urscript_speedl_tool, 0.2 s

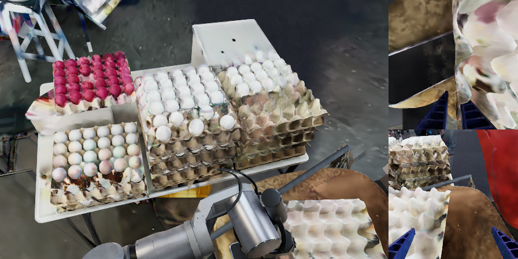R 564 681 141, -14 29 95, 99 3 14, 103. L 250 771 187, 43 90 4, 90 -43 4, 17. Camera 953, 5 80 59, 100 -6 0

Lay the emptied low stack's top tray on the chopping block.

speedl(in_tool([0.000, 0.000, 0.000, 0.00, 0.00, 0.00]), a=5) # right
rq_move(0) # right
speedl(in_tool([0.001, 0.044, 0.038, 0.00, -0.01, 0.00]), a=5) # left
rq_move(255) # left
